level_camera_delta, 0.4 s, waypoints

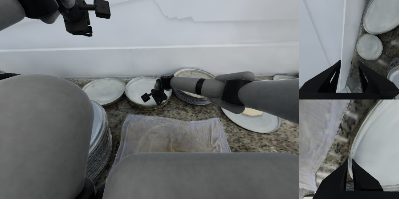R 54 551 498, 0 100 1, -41 -1 91, 11. L -237 118 496, -6 64 77, 15 77 -62, 46. Base. Camera 609, 0 72 70, 100 1 0

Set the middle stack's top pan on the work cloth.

R501481490515499507489 L500500500500500500499 B500500500
